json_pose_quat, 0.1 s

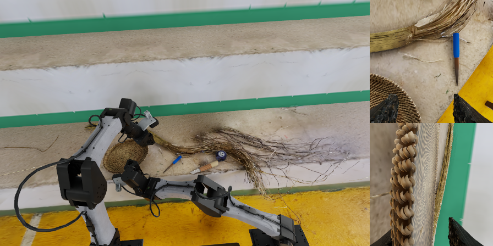R 361 296 55, 85 44 -30, 26 15 95, 39. L 405 181 184, 20 -42 -89, -80 -60 10, 51. Camera -112 31 846, 67 -3 -74, -7 -100 -3
{"right": {"position": [0.361, 0.296, 0.055], "rotation": [0.311, 0.416, 0.690, 0.504], "gripper": 0.039}, "left": {"position": [0.405, 0.181, 0.184], "rotation": [0.147, 0.874, -0.424, 0.188], "gripper": 0.051}}

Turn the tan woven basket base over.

{"right": {"position": [0.347, 0.278, 0.026], "rotation": [0.311, 0.430, 0.701, 0.476], "gripper": 0.040}, "left": {"position": [0.401, 0.152, 0.163], "rotation": [0.110, 0.834, -0.523, 0.141], "gripper": 0.050}}
